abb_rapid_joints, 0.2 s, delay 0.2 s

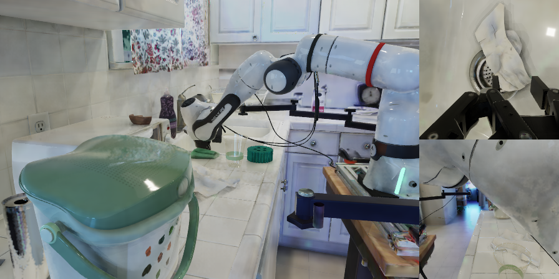R joints -29 78 -12 -53 -21 130 -17, 577 -520 -99, -23 -41 -88, -4 91 -42, 43. Camera 435 889 374, 10 -96 -25, -99 -10 0
MoveAbsJ [-28.5,78.0,-11.5,-52.9,-21.4,130.0,-16.5], vmax, fine, tool0;
g_MoveTo 42.9;

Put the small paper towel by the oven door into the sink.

MoveAbsJ [-19.0,59.8,-16.9,-72.2,-25.1,127.4,-11.4], vmax, fine, tool0;
g_MoveTo 88.0;
